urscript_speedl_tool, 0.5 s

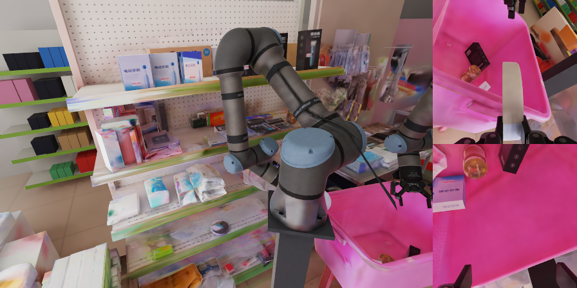R 796 659 690, -14 74 -66, 92 -15 -37, 88. L 364 616 722, 81 48 -33, 9 -67 -74, 21. Camera 146, -2 43 90, 100 5 0

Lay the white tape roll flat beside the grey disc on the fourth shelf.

speedl(in_tool([0.127, -0.074, 0.204, 0.16, 0.04, -0.10]), a=5) # right
rq_move(0) # right
speedl(in_tool([-0.197, -0.108, -0.187, 0.26, 0.49, -0.55]), a=5) # left
rq_move(255) # left
